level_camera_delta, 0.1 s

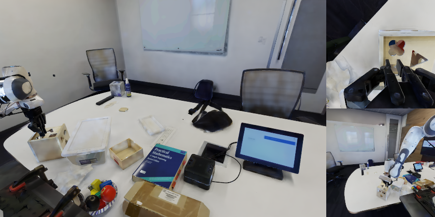R -641 483 690, 0 100 0, -24 0 97, 19. Camera 647, -1 46 89, 100 3 0

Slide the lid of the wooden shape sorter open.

R501513502500497500481
